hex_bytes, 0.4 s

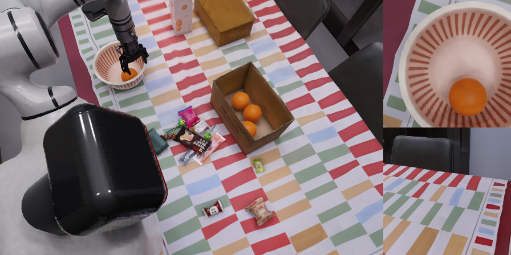R 308 679 -205, 55 57 61, 73 2 -68, 62. L -184 709 528, 0 100 0, 74 0 67, 62. Camera 829, 0 92 39, 100 0 0

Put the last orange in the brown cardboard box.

8008008008008008000008967698647FD80D7BA000
